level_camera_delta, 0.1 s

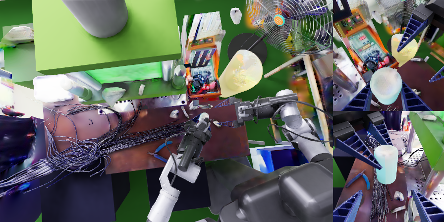R 234 968 80, -93 35 -13, -15 -1 99, 75. L 168 958 68, 43 54 73, 86 0 -50, 41. Camera 1316, 0 99 10, 100 0 0

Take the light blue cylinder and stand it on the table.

R498501500500499499499 L505501500500501500459
